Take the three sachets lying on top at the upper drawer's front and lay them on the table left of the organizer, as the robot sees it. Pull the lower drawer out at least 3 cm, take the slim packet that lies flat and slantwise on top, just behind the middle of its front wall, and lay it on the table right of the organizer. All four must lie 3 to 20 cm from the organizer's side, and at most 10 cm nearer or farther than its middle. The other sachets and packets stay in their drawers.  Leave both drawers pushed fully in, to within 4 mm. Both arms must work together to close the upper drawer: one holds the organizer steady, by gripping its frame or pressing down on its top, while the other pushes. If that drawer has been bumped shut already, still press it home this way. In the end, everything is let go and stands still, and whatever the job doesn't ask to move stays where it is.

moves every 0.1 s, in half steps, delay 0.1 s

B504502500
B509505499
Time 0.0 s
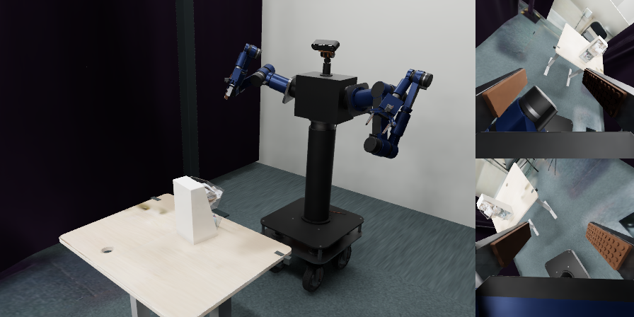C520 R481634864464582455482541589075 L650636701442565451419455538075 E500532

B513507498
B516509497
B517510497
B517510497
B517510497
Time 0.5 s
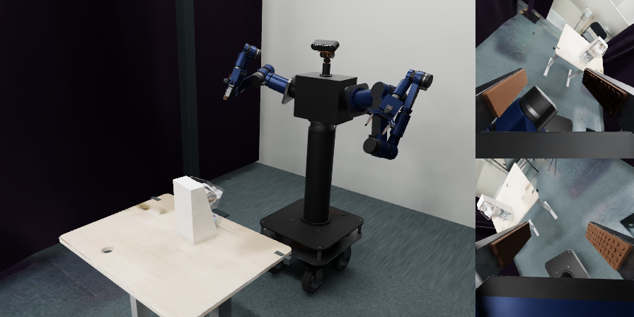C520 R479634860464582455482541589075 L648636697441565452419455538075 E500532

B517510497
B517510498
B517510497
B517510497
B517510497
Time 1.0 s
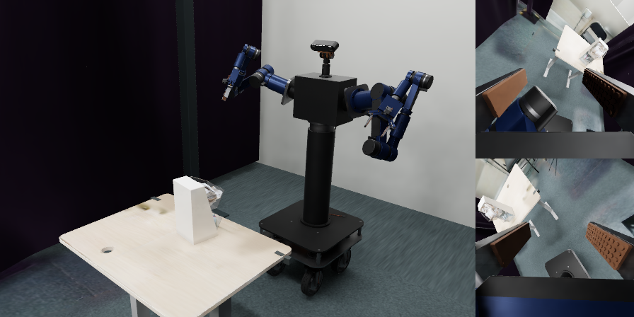C520 R478634855464582455482541590075 L645636691441565452419455538075 E500532

B517510497
B517510497
B516510497
B516510497
B516510497
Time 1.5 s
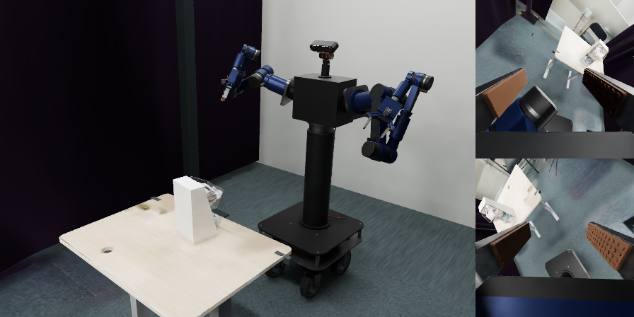C520 R476634850464582456483541590075 L642636684441565452420455539075 E500532

B517510497
B517510497
B517510497
B517510497
B517510497
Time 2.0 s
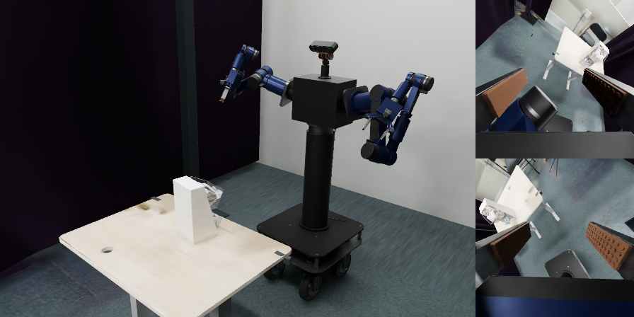C520 R475634846463582456484541590075 L640636678440565453420455539075 E500532

B517510498
B517510497
B516510497
B516510497
B516510497
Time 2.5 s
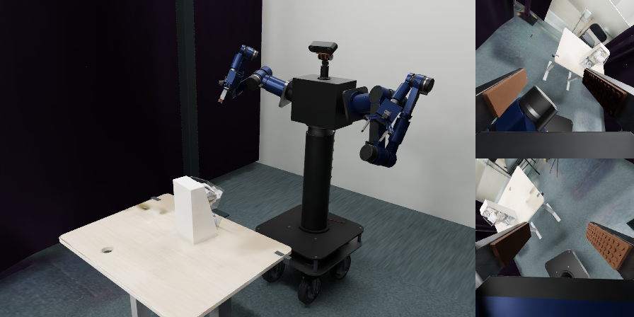C520 R473634841463582456484541590075 L637636672440565453420455540075 E500532

B517509497
B517510497
B517510497
B517510497
B517510497
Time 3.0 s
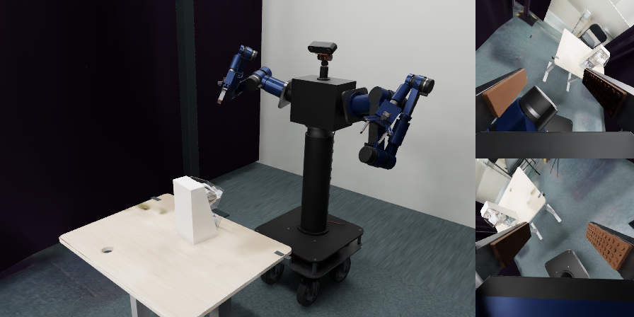C520 R471634836463582456485541590075 L634636666440565454420455541075 E500532

B517510497
B517510497
B517510497
B516510497
B516510497
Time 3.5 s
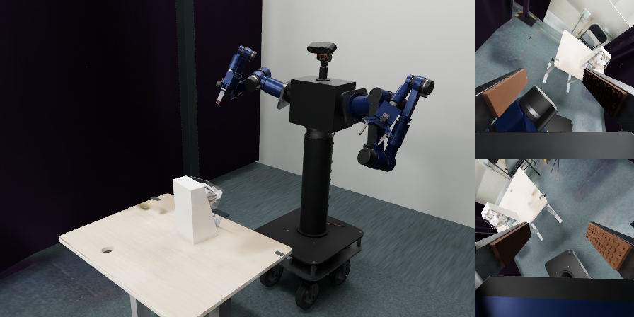C520 R469634831462582457486541590075 L631636660439565454421455541075 E500532

B516510497
B517510497
B517510497
B517510497
B517510497
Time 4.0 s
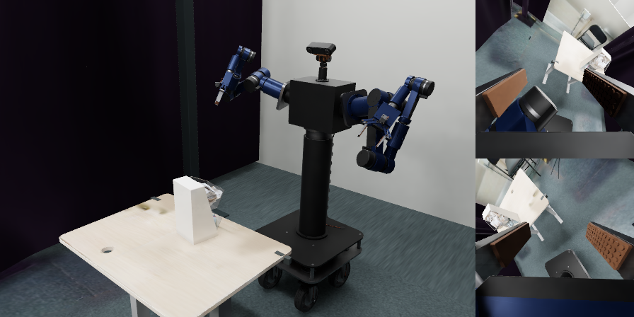C520 R468634826462582457486541590075 L628636654439565454421455542075 E500532

B517510498
B517510497
B517510497
B516510497
B516510497
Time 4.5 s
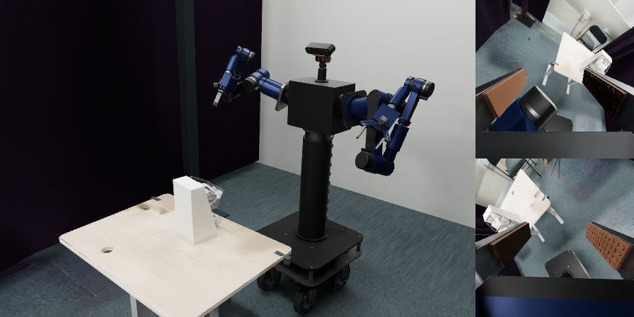C520 R466634821462582457487541590075 L625636649439565455421455542075 E500532

B516510497
B517510497
B517510497
B517510497
B517510497
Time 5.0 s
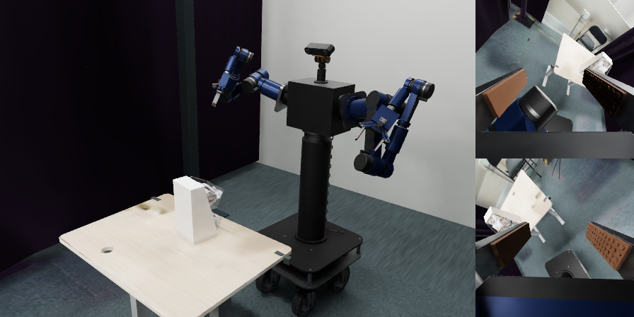C520 R464634816462582457487541590075 L622636643439565455421455543075 E500532

B517510497
B517510497
B517510497
B516510498
B516510497
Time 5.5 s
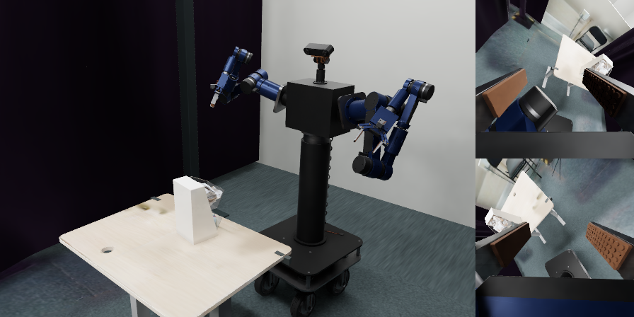C520 R462634811461582458488541590075 L619636637438565456422455543075 E500532

B516510497
B517510497
B517510497
B517510497
B517510497
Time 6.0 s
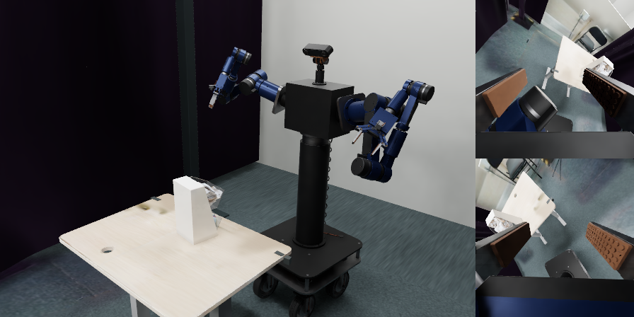C520 R460634807461582458489541590075 L616636631438565456422455544075 E500532

B517510497
B517510497
B516510497
B516510497
B516510497
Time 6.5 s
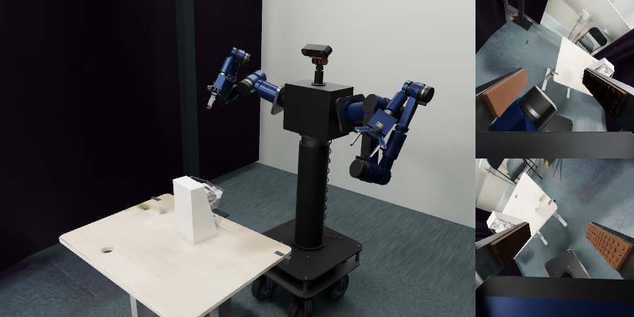C520 R458634802461582458489541591075 L613636625438565457422455544075 E500532

B516510498
B517510498
B517510497
B517510497
B517510497
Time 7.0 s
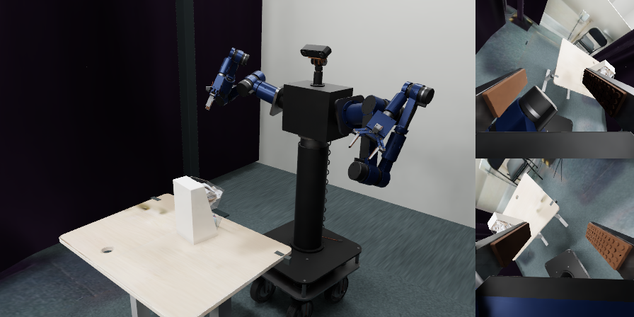C520 R457634797460582458490541591075 L610636619437565457423455545075 E500532

B517510497
B516510497
B516510497
B516510497
B517510497
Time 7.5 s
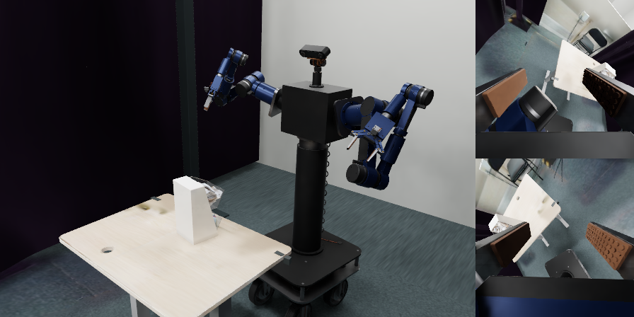C520 R455634792460582459490541591075 L607636613437565457423455545075 E500532

B517510497
B517510497
B517510497
B516510497
B516510497
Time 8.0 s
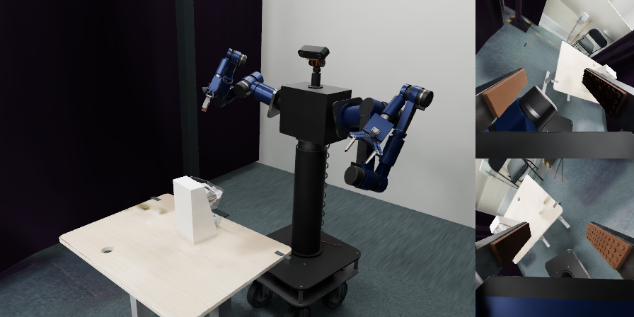C520 R453634787460582459491541591075 L604636607437565458423455546075 E500532

B516510497
B517510497
B517510498
B517510498
B517510497
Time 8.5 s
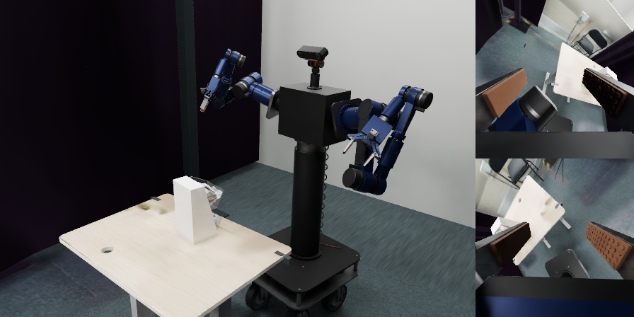C520 R450634783460582459492541591075 L600636602437565458424455546075 E500532

B516510497
B516510497
B516510497
B517510497
B517510497
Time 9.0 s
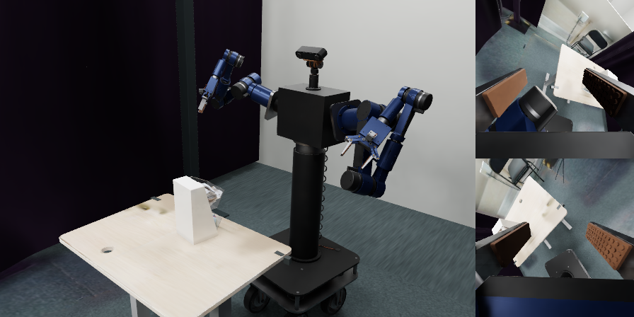C520 R448634778459582460492541591075 L597636596436565459424455547075 E500532

B517510497
B517510497
B517510497
B516510497
B516510497
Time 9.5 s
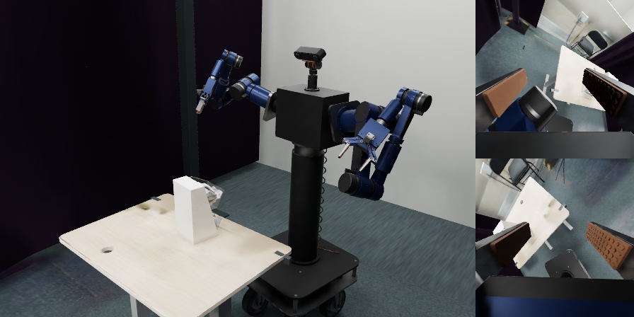C520 R446634773459582460493541591075 L594636590436565459424455547075 E500532

B516510497
B517510497
B517510497
B517510497
B517510498
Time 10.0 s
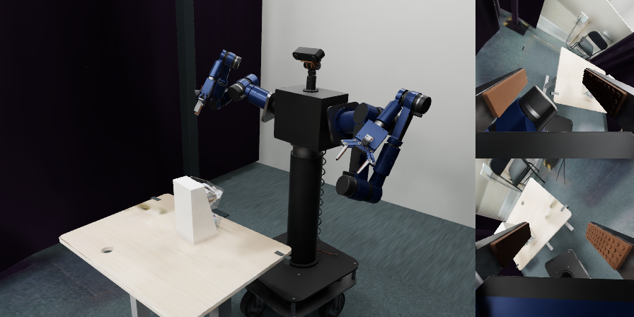C520 R444634769459582460494541591075 L590636585436565460425455548075 E500532

B516510498
B516510497
B516510497
B516510497
B517510497
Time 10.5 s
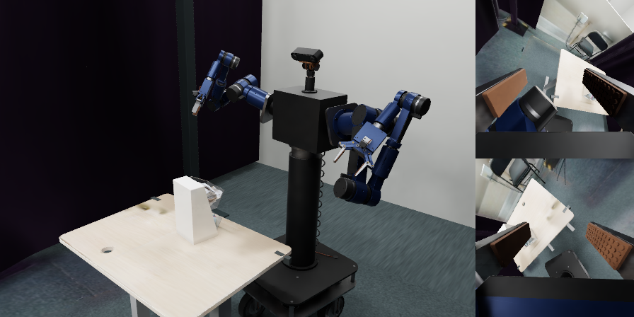C520 R442634764459582460494541591075 L587636579435565460425455548075 E500532

B517510497
B517510497
B512508498
B508505499
hold
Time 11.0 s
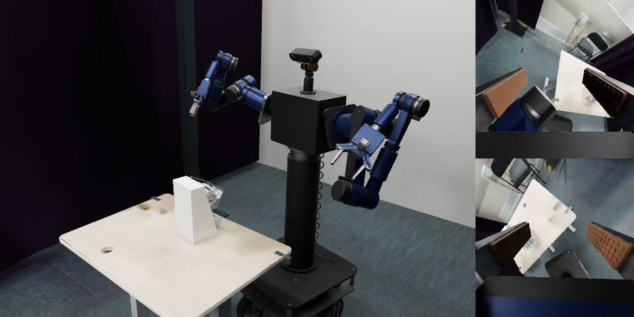C520 R440634759458582461495541591075 L584636574435565460425455549075 E500532

hold
hold
hold
R486502482500498497500 L479506494494508495500
R473506464498494496500 L460512489486516492500
R457514444499492492500 L457526487484518485500
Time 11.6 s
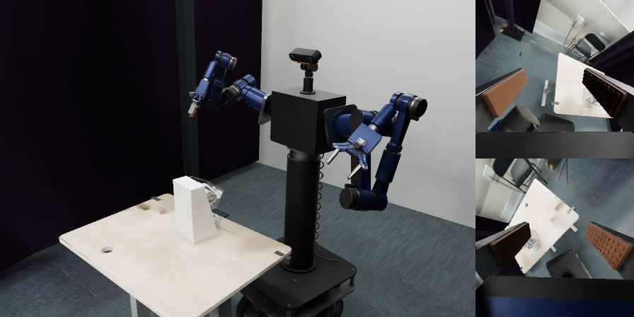C520 R438634756460582459494542590075 L579635572433563460428458555075 E500532

R470510464499496494500 L462524491487516487500
R465516463502494494500 L462536491486518482500
R472506464499494494500 L466526492488514486500
R468516460503494492500 L459540491485520481500
R446512426498488493500 L426534481475532480500
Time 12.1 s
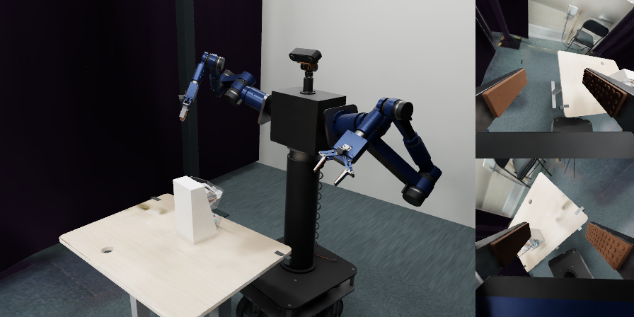C520 R428636743467583455490545589075 L566639568433563461435476572075 E500532

R444520419499488489500 L427554484475532473500
R449522415500488487500 L413540489471534478500
R461522407499486489493 L406540504473534476500
R475524402497484488493 L404538517476532479500
R490524399497484488487 L405532538482526484500
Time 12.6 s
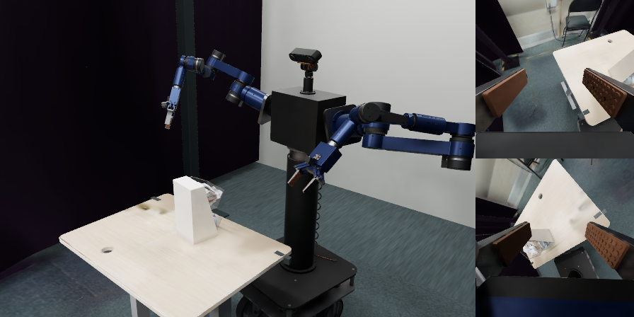C520 R415639719481583448483549585071 L543648565435566463457508590075 E500532

R503524398497484488492 L409532559487520485500
R520524399497482488480 L421522570492512491500
R531524400497484488485 L430520585499508494500
R542522403497484488483 L440518595504502495500
R547522403497484488493 L449514599507496498500
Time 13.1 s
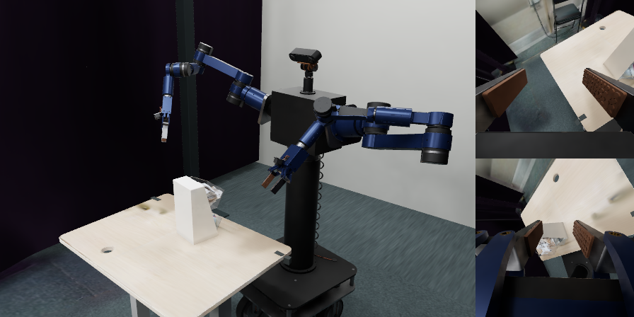C520 R418645691499582443477555580044 L522655581437570466468517593075 E500532

R549522407497484488481 L450512601507496500500
R550522405496484489485 L452512599507496500500
R552524406496484489477 L454514603507496498500
R551524408497484488486 L455516601507494498500
R548528408497486490484 L454514603508496499492
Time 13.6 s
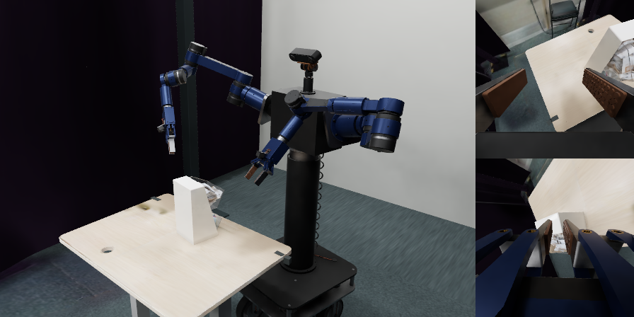C520 R431650666517579441472562574011 L508658606440573467461509591075 E500532

R553536412497486490494 L456514600508496499492
R544546440499492494500 L456514597508492499494
R532552464 L454514599508492499500
R518532486 L455514597508494499500
R506510499 L455514597508494499500
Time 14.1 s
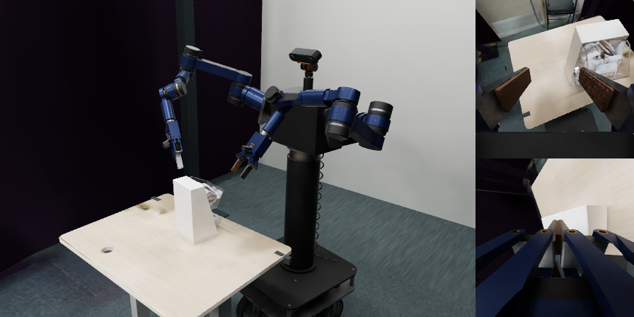C520 R441660649525577441470564570000 L496661632443576469454501589067 E500532

L455514597508492499500
L455514597508492499500
L459516599508494499500
L455514597510492500500
L451530576507494500500
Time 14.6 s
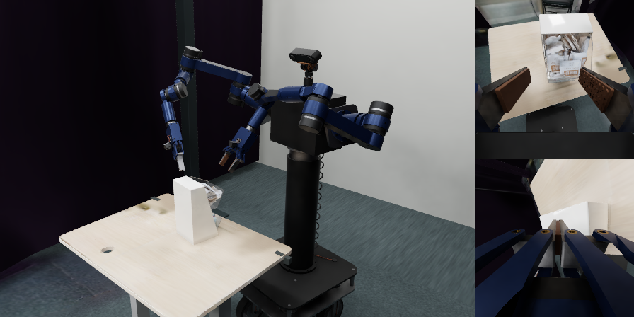C520 R442661649526577441470564571000 L484665658446579471447494584067 E500532

L446546554507494500500
L460554519
L471554488
L486530489
L498508496
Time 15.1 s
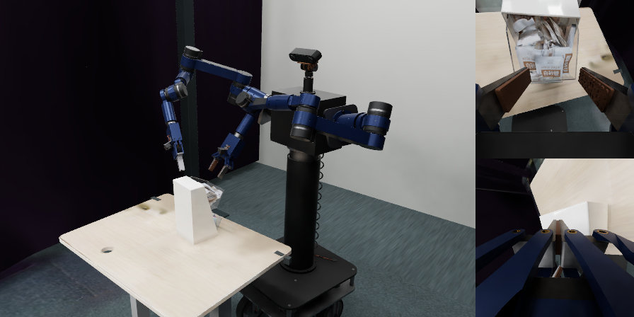C520 R442661649525577441470564571000 L473676665447580473444490582067 E500532

hold
hold
R503516500 L493518492
R507532500 L487538485
R510540500 L486544482
R512544501 L488544483
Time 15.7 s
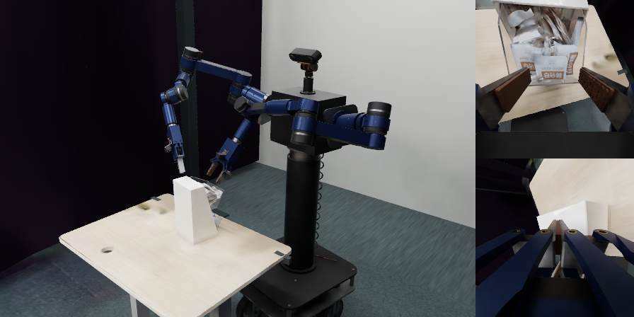C520 R442665649525577441470564570000 L471681663447580473444490582067 E500532

R508534503 L495526491
R502522501 L498508499
R500510500 L500500500
hold
hold
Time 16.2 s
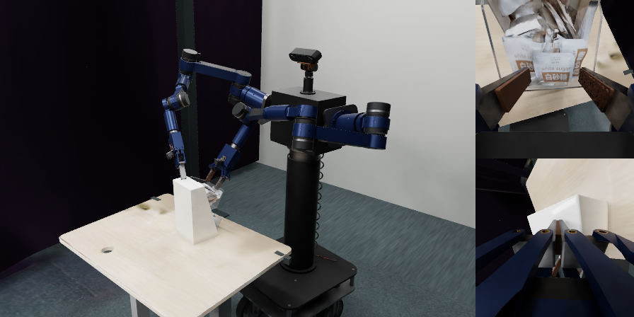C520 R443671649525576441470564571000 L470686661447580473444490582067 E500532

hold
hold
hold
hold
hold
hold
hold
R500502500
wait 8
R500502500
L492510494
L485520491
L489518491
L494514495
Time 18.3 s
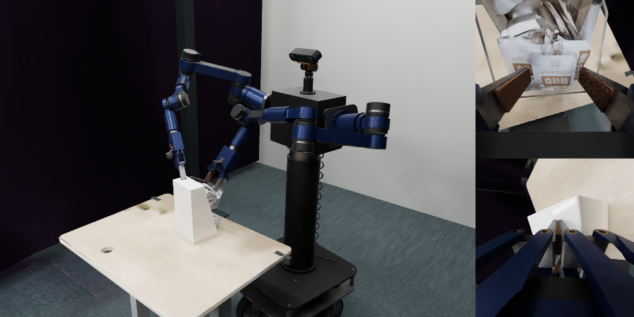C520 R443671649525576440471565570000 L467688660447580473444490582067 E500532

L497508498
hold
hold
hold
L503496502500498500490
L505494504498498499490
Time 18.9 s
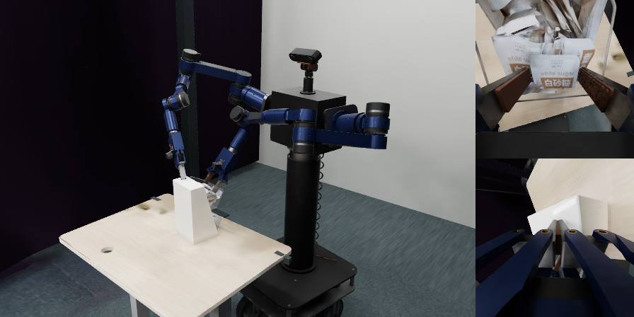C520 R443671649525576440471565570000 L467689659447580473443490582066 E500532

R500502500 L503496502500500500484
L503496502500500500491
L503498500500500500495
hold
L498496499
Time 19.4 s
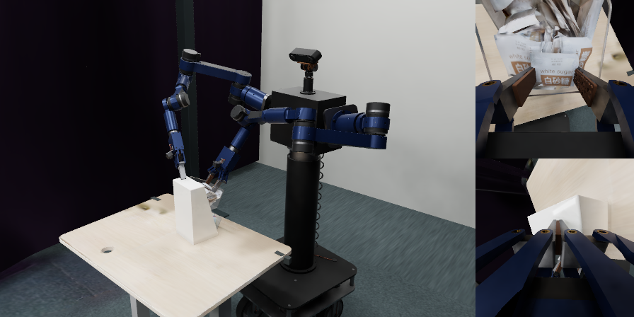C520 R443671649525576440471565570000 L468688660447580472443491582052 E500532

L498492499
L497490498500500500506
L497490498
L498494499
hold
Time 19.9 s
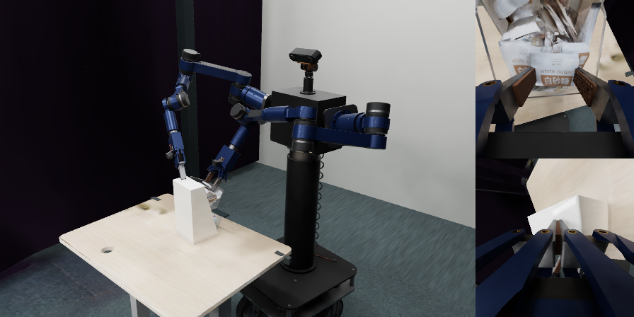C520 R443671649525576440471565570000 L467687660447580473443491582052 E500532

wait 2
L511480509
L522458517
L530442520
L537436518
L544456473504500495500
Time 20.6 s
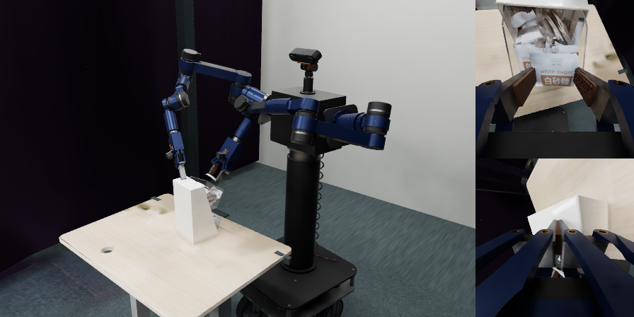C520 R443671649525576440471565570000 L473677663447581473444491582052 E500532

L551480431506500489500
L552490406507496488500
L553498405507498488500
L547504400509498489500
L548514401510498487500
